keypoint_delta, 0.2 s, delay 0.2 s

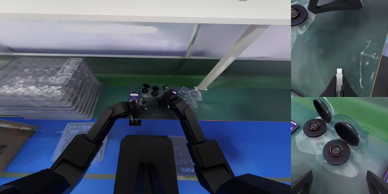R 115 511 300, -40 61 69, 86 -1 50, 74. L -7 526 202, 65 70 28, 40 0 -92, 8. Base. Camera 569, 1 87 49, 100 -1 0

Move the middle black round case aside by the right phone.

R496506506497500498505500502 L500500500496500507502500492 B500500500
